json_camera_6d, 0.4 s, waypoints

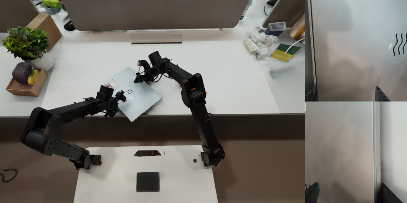R -82 -127 1019, -70 30 65, 63 -19 76, 64. L -173 19 935, 35 3 94, 61 -77 -20, 63. Camera 871, 0 -47 -88
{"right": {"position": [-0.082, -0.127, 1.019], "rotation": [-0.350, -0.935, 0.053, 0.626, -0.191, 0.756], "gripper": 0.064}, "left": {"position": [-0.173, 0.019, 0.935], "rotation": [-0.715, -0.638, 0.284, 0.605, -0.769, -0.204], "gripper": 0.063}}

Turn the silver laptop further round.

{"right": {"position": [-0.098, -0.121, 1.011], "rotation": [-0.377, -0.926, 0.009, 0.506, -0.198, 0.840], "gripper": 0.062}, "left": {"position": [-0.165, -0.002, 0.938], "rotation": [-0.765, -0.602, 0.227, 0.541, -0.793, -0.279], "gripper": 0.061}}
